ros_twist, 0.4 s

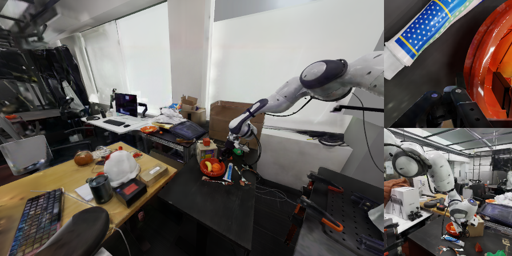R 647 -59 70, 9 44 -89, 19 87 45, 34. Camera 250 592 616, 70 -62 -37, -66 -75 1

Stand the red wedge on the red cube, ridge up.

twist: {linear: {x: -0.005, y: -0.064, z: 0.082}, angular: {x: -0.14, y: -0.06, z: -0.08}}
gripper: {position: 0.045}
